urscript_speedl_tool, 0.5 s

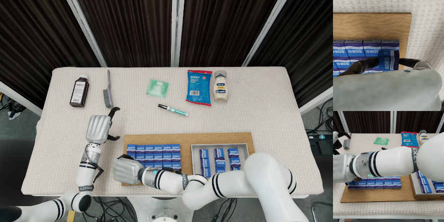R -138 805 111, -1 97 26, -100 0 -3, 32, tips -3 97 119, -14 127 140, -19 78 87, -34 80 74, -52 78 70. L -196 783 283, 56 72 41, 5 -52 85, 105, tips 9 67 142, 20 161 140, 24 79 86, 38 78 74, 53 77 64. Camera 873, 0 92 40, 100 0 0

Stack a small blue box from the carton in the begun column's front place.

speedl(in_tool([0.003, 0.002, 0.011, 0.00, -0.02, 0.01]), a=5) # right
rq_move(207) # right
set_thumb([0.000, 0.000, 0.000]) # right
set_index([0.000, 0.000, 0.000]) # right
set_middle([0.000, 0.000, 0.000]) # right
set_ring([0.000, 0.000, 0.000]) # right
set_little([0.000, 0.000, 0.000]) # right
speedl(in_tool([0.000, 0.000, 0.000, 0.00, 0.00, 0.00]), a=5) # left
rq_move(0) # left
set_thumb([0.000, 0.000, 0.000]) # left
set_index([0.000, 0.000, 0.000]) # left
set_middle([0.000, 0.000, 0.000]) # left
set_ring([0.000, 0.000, 0.000]) # left
set_little([0.000, 0.000, 0.000]) # left
